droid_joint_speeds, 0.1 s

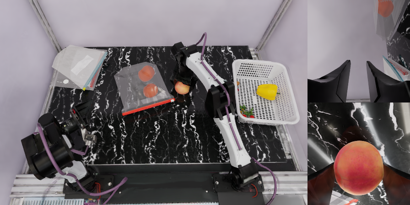R joints 23 152 146 -79 12 48, 466 -113 38, 18 -15 -97, -44 -90 6, 76. L joints 33 85 13 56 87 114, 297 303 151, 60 -80 -1, 11 10 -99, 30. Camera -166 45 941, 51 -1 -86, -1 -100 0

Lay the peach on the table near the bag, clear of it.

[0.00, 0.00, -0.02, 0.03, -0.01, -0.01, 0.47, 0.00, 0.00, 0.00, 0.00, 0.00, 0.00, 0.66]
